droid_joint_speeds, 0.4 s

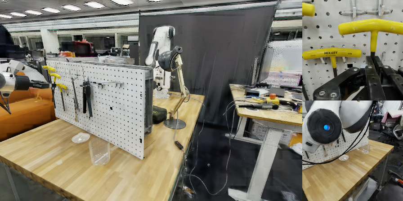R joints 33 26 17 -118 -114 116 -37, 581 405 287, 97 -11 -23, -12 -99 -4, 7. Camera 141 -476 473, 83 47 -31, 50 -87 2

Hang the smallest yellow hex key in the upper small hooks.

[0.04, 0.09, -0.10, 0.01, -0.31, -0.18, 0.11, 1.00]
